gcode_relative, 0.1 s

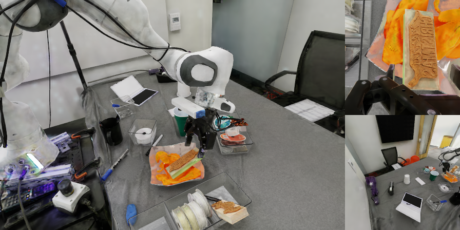R 515 -294 89, -41 -15 -90, -3 99 -15, 76. Camera 264 -728 588, 32 76 -56, 90 -44 -8

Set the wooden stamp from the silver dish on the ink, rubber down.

G91 G1 X-2.0 Y-1.0 Z-4.8
